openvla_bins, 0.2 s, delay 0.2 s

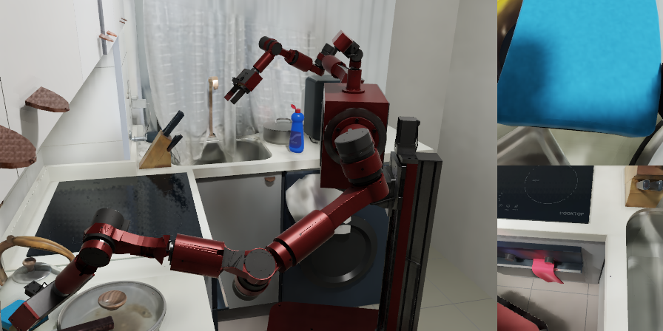R -76 -284 1976, -67 75 0, -30 -27 91, 92. L -469 329 1003, -65 58 50, 38 -32 87, 75. Camera 723, 0 -94 -34

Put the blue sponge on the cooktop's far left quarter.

128 128 128 128 128 128 254 128 127 128 128 128 128 146
